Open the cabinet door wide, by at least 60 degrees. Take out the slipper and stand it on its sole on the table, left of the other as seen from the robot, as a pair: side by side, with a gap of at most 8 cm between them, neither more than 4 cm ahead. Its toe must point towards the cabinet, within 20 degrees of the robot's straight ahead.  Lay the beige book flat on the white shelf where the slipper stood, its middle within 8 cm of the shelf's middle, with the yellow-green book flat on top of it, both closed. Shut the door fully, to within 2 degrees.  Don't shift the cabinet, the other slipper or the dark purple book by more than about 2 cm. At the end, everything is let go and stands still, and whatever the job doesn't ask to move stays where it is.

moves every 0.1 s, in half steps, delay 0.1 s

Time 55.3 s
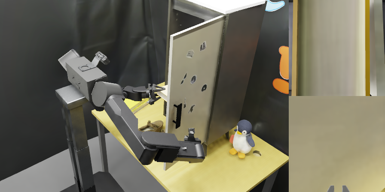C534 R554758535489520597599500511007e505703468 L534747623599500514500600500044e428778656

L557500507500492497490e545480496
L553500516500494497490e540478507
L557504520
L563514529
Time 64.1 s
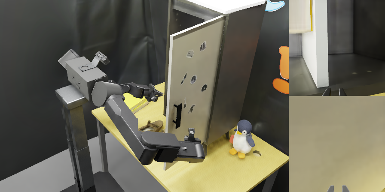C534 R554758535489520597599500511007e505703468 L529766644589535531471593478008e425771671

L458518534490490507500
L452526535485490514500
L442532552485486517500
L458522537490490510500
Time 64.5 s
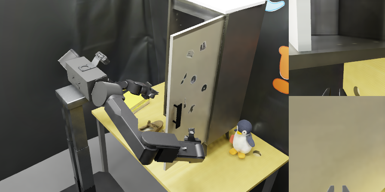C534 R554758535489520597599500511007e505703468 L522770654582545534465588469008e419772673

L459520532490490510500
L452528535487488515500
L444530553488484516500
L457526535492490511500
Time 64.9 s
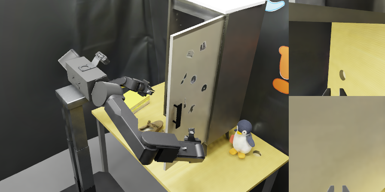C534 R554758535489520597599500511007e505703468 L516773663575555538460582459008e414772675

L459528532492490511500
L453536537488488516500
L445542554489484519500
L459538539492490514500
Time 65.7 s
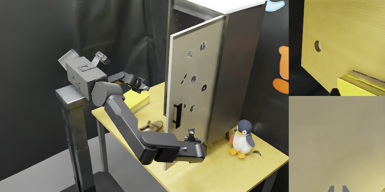C534 R554758535489520597599500511007e505703468 L504782680558571541453569445000e405771679

L469558529497492515500
L470570528497492518500
L462586534495490524500
L467568525497494518500
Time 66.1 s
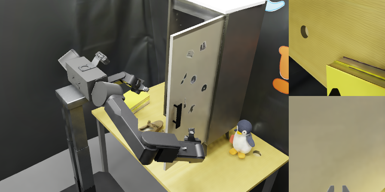C534 R554758535489520597599500511007e505703468 L500790688548577542450563441000e403770681

L472568522500494517500
L473576523500494520500e495508489
L475586521499496522500
L481566509498496516500
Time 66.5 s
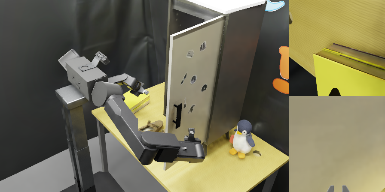C534 R554758535489520597599500511007e505703468 L497799695539580545447559440000e402770682

L487556501498498513500
L493548500500500510500
L494546498500500510500
L498536496499500509500
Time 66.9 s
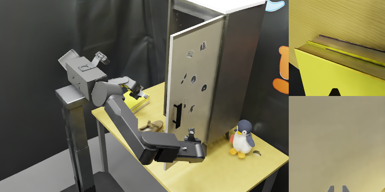C534 R554758535489520597599500511007e505703468 L493810700530584546443554438000e402769682

L502528494498500506500
L508518493
L513512492502502501500
L513510492500502503500
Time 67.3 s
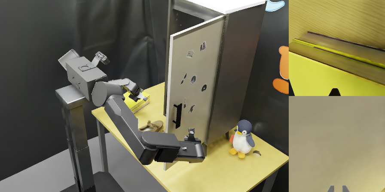C534 R554758535489520597599500511007e505703468 L491816702524585546441551437000e403769682

L514510491
L513510492500502500500
L510508490
L512504487
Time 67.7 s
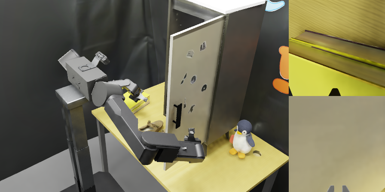C534 R554758535489520597599500511007e505703468 L491819703522586547441550437000e404769682

L513498485
L513498485
L513498485
L513496485
L512496487
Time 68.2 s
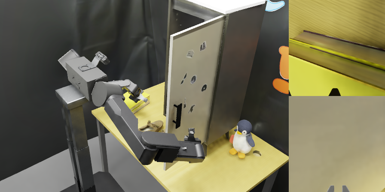C534 R554758535489520597599500511007e505703468 L491819702522586547440550437000e404769682

L509496494
L504496498
hold
hold
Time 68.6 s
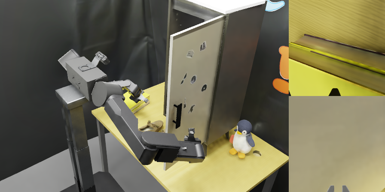C534 R554758535489520597599500511007e505703468 L492819701523586546440550437000e405770681

hold
L501530498
L501560498
L490568493497500508500
L482568497499498509500
L487566501
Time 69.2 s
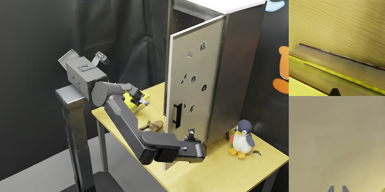C534 R554758535489520597599500511007e505703468 L494826701525585547440552439000e407770680

L484552498497498508500
L482532494497500508500
L475514511
L462510522
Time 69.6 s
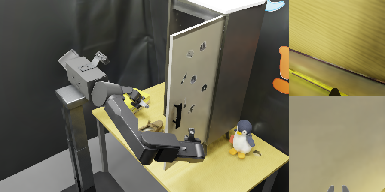C534 R554758535489520597599500511007e505703468 L494832701525585547440551438000e408770680

L448512534
L439510542
L437514536
L437518528
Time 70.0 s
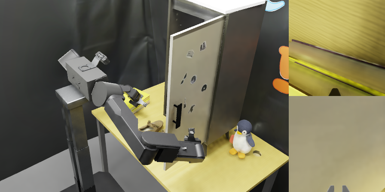C534 R554758535489520597599500511007e505703468 L491831706525584548440552439000e405769682

L429522532498496506500
L418524541499494509500
L424524539502492511500
L437524528503492510500
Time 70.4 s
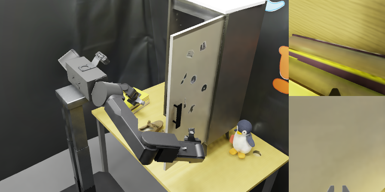C534 R554758535489520597599500511007e505703468 L488830709528584546440553440000e401768684

L472518497500494507514
L496512475497496508505
L498514476496496505500
L514480491497504488522
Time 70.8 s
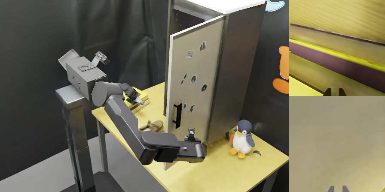C534 R554758535489520597599500511007e505703468 L487830709525584548440552440004e400767684

L519446514501508476528
L507422535506510468540
L487424545508510466527
L444452539507510470521
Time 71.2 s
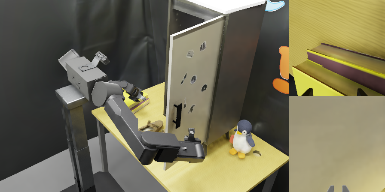C534 R554758535489520597599500511007e505703468 L494821708542579544445561443038e399766686

L407490519502510477510
L398522504500508490505
L402522505501506491500
L412506508502506484500
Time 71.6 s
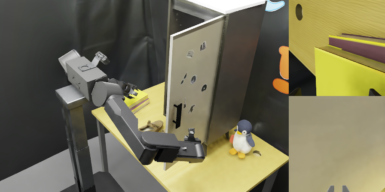C534 R554758535489520597599500511007e505703468 L485812713563565542456574449059e379761689

L396512510502506487500
L412522508
L416520506500502497500
L422504505499506484500
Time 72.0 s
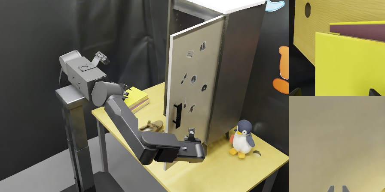C534 R554758535489520597599500511007e505703468 L473812714573556539464580452059e365757687

L390518511501506488500
L410526511
L415524512501502498500
L415510515502506487500
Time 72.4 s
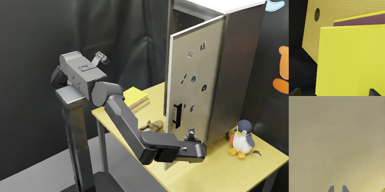C534 R554758535489520597599500511007e505703468 L462811713580548536470583454059e355753685

L384526519503504492500
L405534518
L415532515503500500500
L413516513507504488500
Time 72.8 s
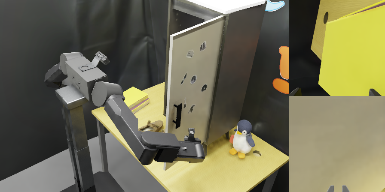C534 R554758535489520597599500511007e505703468 L450810714589535531480588457059e346750682

L388536517504502491500
L412542512
L429556515513494502500
L441558509529498491500
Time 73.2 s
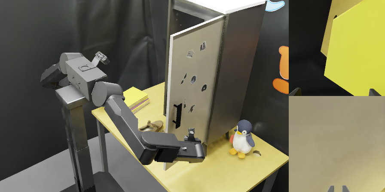C534 R554758535489520597599500511007e505703468 L439811716593523528488593464059e342750678

L446568505513492499500
L456570510512490504500
L469540515524496498500
L471554519520492500500
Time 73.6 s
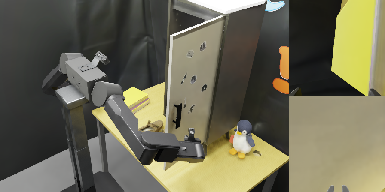C534 R554758535489520597599500511007e505703468 L432820715594513531494598479059e345758672

L478540513512492501500
L477530521509492501500
L480520517513496499500
L483526517512494501500
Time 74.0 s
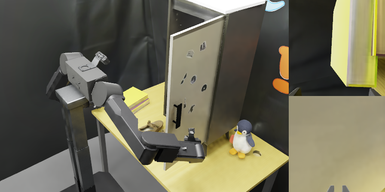C534 R554758535489520597599500511007e505703468 L430826715594507533496599489059e351765668

L482526511509494501500
L481524513507496500500
L482520514507496500500
L483520517507492500500
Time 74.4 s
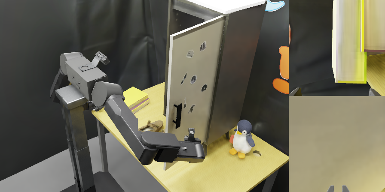C534 R554758535489520597599500511007e505703468 L429830715594504533498600496059e356769667

L484518515507494500500
L485514514503494502500
L487506515500492503500
L487502511
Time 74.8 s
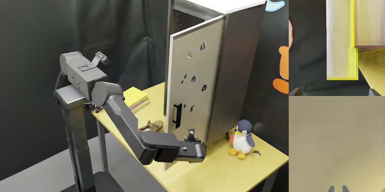C534 R554758535489520597599500511007e505703468 L428832716594502535498600499059e360772666

L487500508
L487500508
L488502506
L489502505
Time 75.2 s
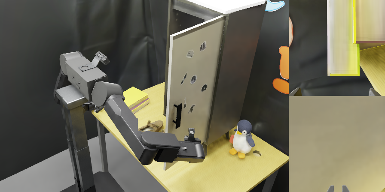C534 R554758535489520597599500511007e505703468 L428832716593502536499600499059e360772666

L490502503
L493502500
L494500501
L496500502
L497500500
L496500502
L497500500
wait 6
L526504504500496500500
L556506511500490500500
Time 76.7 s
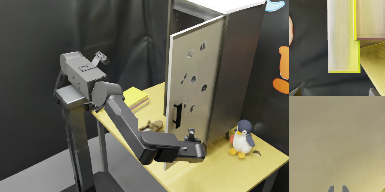C534 R554758535489520597599500511007e505703468 L427832718593502538498600500059e360772666

L556502504500494497500
L574494507500502493500
L579496511499502494500
L583498519
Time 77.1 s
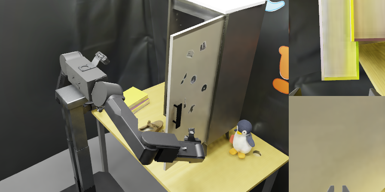C534 R554758535489520597599500511007e505703468 L433833721591504542496600500059e363773667

L583496516499502494500
L560500506
L538500498
L525502493
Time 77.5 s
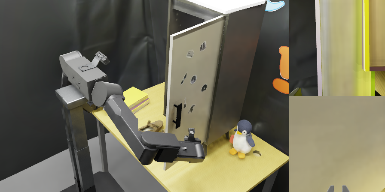C534 R554758535489520597599500511007e505703468 L442833724591503542497600500059e370774670

L525500493
L529498491499502494460
L529498491499502494460
L524498495500500497460
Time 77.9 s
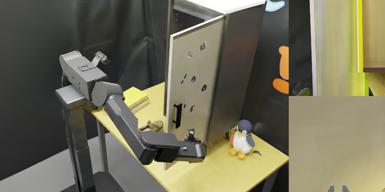C534 R554758535489520597599500511007e505703468 L442833724591503542497600500040e371774670

L517498497498502499466
L515498496500502497466
L511498498500502497466
L511472498
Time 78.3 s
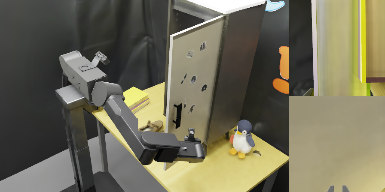C534 R554758535489520597599500511007e505703468 L443833724591502542498600500035e372774670

L510448497502500494490
L500422493506506492490
L478420496509504491490
L487426508510504490490
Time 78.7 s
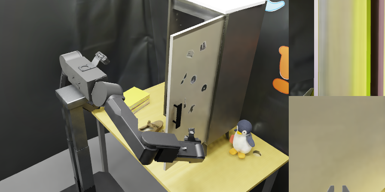C534 R554758535489520597599500511007e505703468 L446830721591505542497600496035e367772670

L502438514511502488490
L507448515511502488490
L502456514510502490490
L501458516509500491490
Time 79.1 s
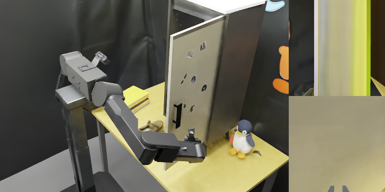C534 R554758535489520597599500511007e505703468 L445827721591504541497600497035e362770670

L500458517509498491490
L500464517508500493490
L495478514505500496490
L494492508
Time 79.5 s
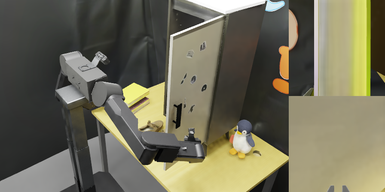C534 R554758535489520597599500511007e505703468 L445822722592499540501600500035e362770671

L498496503
hold
hold
hold
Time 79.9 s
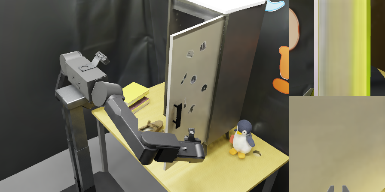C534 R554758535489520597599500511007e505703468 L445821722591499540501600501035e361769671

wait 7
L485518504499500502490
L472534507498500503490
L472542512497496508490
L482544511495494506490
L496532505
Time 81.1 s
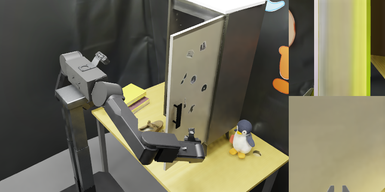C534 R554758535489520597599500511007e505703468 L438826724592502540498600500035e361770671

L505528504497498500490
L510522510
L513512512
L516514512
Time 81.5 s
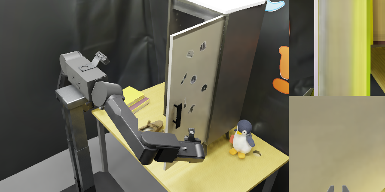C534 R554758535489520597599500511007e505703468 L435830724592503540497600499035e364771670

L517518507
L519522504
L518524503
L519522501
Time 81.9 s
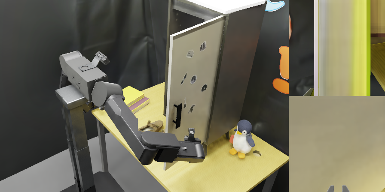C534 R554758535489520597599500511007e505703468 L435831725592501540498600501035e367772670

L516518499
L516516499495500504526
L514516498495500504526
L516514495496502502523
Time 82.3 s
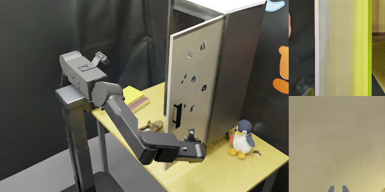C534 R554758535489520597599500511007e505703468 L435832726591501541499600501045e369773670

L513518492495502504505
L504524491494500505500
L498524486494500505500
L499520487
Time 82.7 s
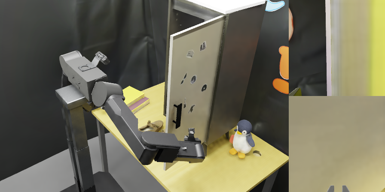C534 R554758535489520597599500511007e505703468 L437831727591500542500600501059e370773671

L499512487
L499510492
L499506494
L498504496
